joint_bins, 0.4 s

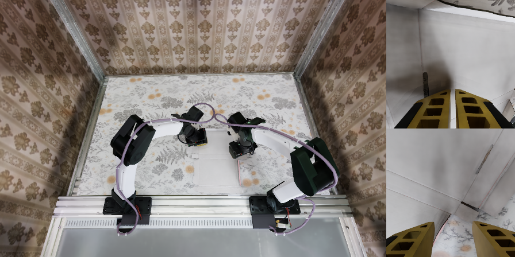R joints 30 86 51 -51 1 6, 222 -181 56, 7 1 -100, 41 -91 1, 39. L joints -40 116 71 -24 21 -48, 291 -21 14, 1 -48 -88, 6 -87 48, 0. Camera -169 0 946, 50 3 -86, 0 -100 -3

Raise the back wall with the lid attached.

146 107 110 125 135 177 109 128 128 128 128 128 128 0
